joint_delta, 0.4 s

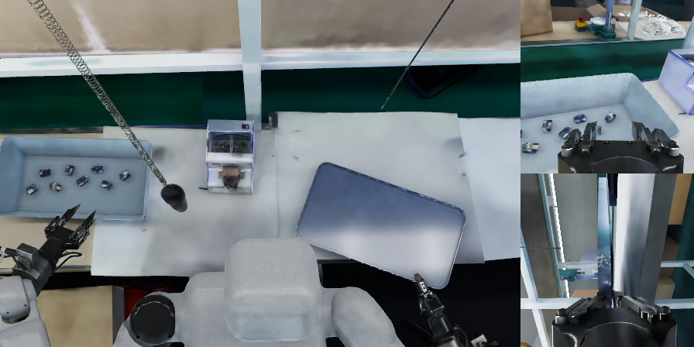R joints 28 -54 -123 93 108 -24 -80, 101 -430 52, 93 36 0, 0 0 -100, 8. L joints 144 -54 -109 -123 -63 24 48, 273 428 157, 76 -37 -54, -37 -92 11, 45. Camera -7 -13 1654, 24 -1 -97, -2 -100 0

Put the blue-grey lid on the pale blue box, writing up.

R480490503540490512512493 L518479516502473475516499
